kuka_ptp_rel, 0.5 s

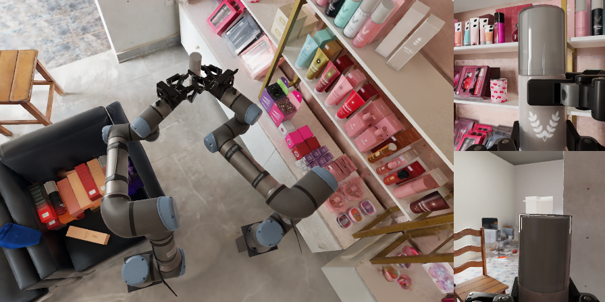R joints -65 -96 -95 11 100 0, 664 -89 615, 82 58 1, 58 -82 0, 47. L joints -95 -111 -86 24 40 -6, 657 -85 570, 58 -81 9, -81 -58 0, 48. Camera -45 82 1520, 34 -21 -92, -26 -96 12

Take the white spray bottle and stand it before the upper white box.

R: PTP_REL {A1 -2.94, A2 -1.12, A3 1.50, A4 -0.45, A5 2.56, A6 0.02}
R: GRIP(6.3)
L: PTP_REL {A1 2.20, A2 2.69, A3 -3.99, A4 1.46, A5 -2.32, A6 -0.35}
L: GRIP(72.2)
